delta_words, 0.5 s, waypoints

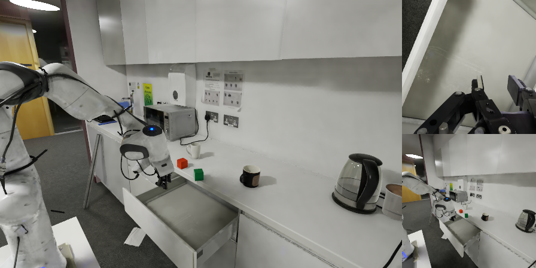R -158 519 833, 7 92 40, 27 -40 88, 37. Camera 578, 0 30 95, 100 -1 0

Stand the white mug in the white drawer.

R right 53 up 57 away 185 tipnear 6 ccw 27 tipright 21 close 1
